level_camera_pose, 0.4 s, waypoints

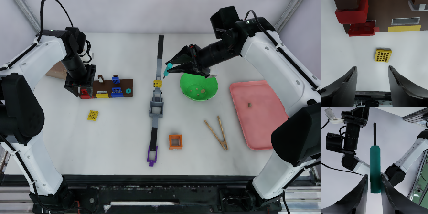R 42 448 353, -79 61 -1, 21 25 -94, 15. L -286 630 373, -5 100 5, 100 5 -1, 47. Camera 715, 1 90 44, 100 -2 0
R511612338421561499521525406015 L428658343495600505600505499047

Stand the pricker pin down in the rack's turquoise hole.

R501615338428570497524521405000 L436649336492594534598513487037
